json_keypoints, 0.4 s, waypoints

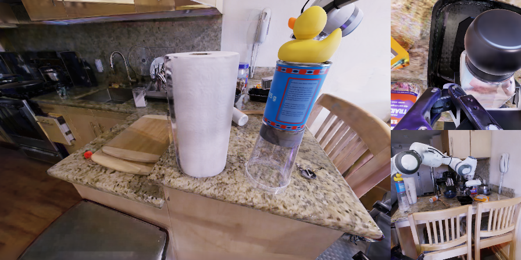R 712 -279 115, 31 28 -91, -69 72 -1, 56. Camera 328 543 303, 70 -49 -53, -58 -81 -2
{"arm": {"points": [674.3, -312.9, 224.2, 737.7, -306.7, 115.6, 685.5, -251.8, 114.7]}}

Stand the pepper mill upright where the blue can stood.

{"arm": {"points": [651.1, -244.6, 279.0, 667.3, -233.1, 159.3, 652.7, -200.7, 165.9]}}
